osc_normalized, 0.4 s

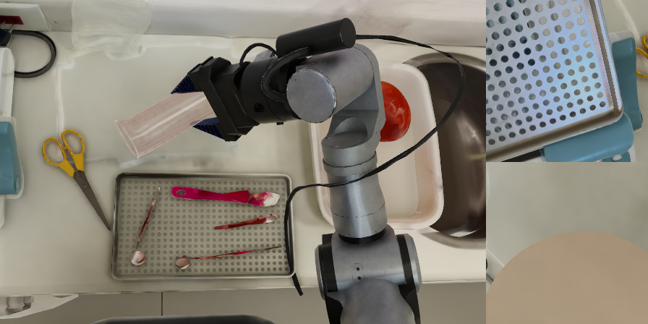R 460 -40 86, 23 59 -78, -66 -49 -57, 60. L 344 318 208, 54 -16 -82, -26 -97 2, 103. Camera 159 -22 837, 27 -14 -95, -3 -99 13

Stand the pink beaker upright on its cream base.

[-0.048, 0.003, -0.117, 0.085, 0.633, -0.495, 0.07, 0.000, 0.000, 0.000, 0.000, 0.000, 0.000, -1.00]
